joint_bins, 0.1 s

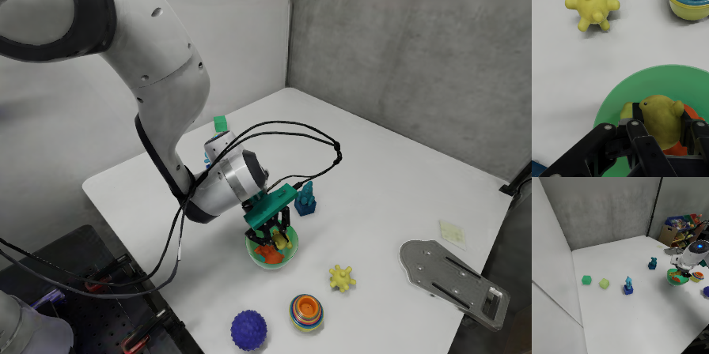R joints 5 37 -16 -124 -71 160 -15, 540 -142 94, 15 -49 -86, -95 16 -26, 33. Camera 195 -399 750, 53 49 -69, 69 -72 2

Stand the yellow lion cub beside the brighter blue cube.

126 119 136 126 145 117 116 1
